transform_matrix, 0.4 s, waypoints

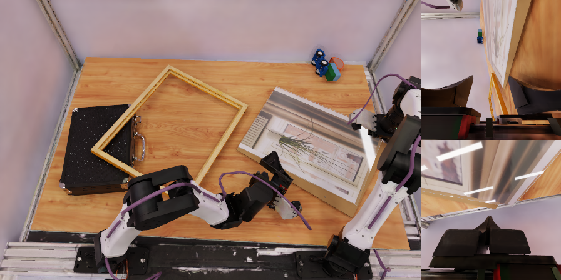R 368 -532 53, 7 -4 -100, 97 -23 8, 0. L 266 -145 74, 73 -62 -28, -21 18 -96, 92. Camera -171 12 950, 51 3 -86, 2 -100 -2
right matrix: 0.227 0.971 0.069 0.368 0.974 -0.225 -0.038 -0.532 -0.021 0.076 -0.997 0.053; gripper: 0.000
left matrix: -0.644 -0.214 0.734 0.266 -0.765 0.175 -0.620 -0.145 0.004 -0.961 -0.276 0.074; gripper: 0.092

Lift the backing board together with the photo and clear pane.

right matrix: 0.235 0.972 0.006 0.365 0.972 -0.235 -0.012 -0.530 -0.011 0.009 -1.000 0.023
left matrix: -0.643 -0.216 0.735 0.266 -0.766 0.174 -0.620 -0.148 0.006 -0.961 -0.277 0.064
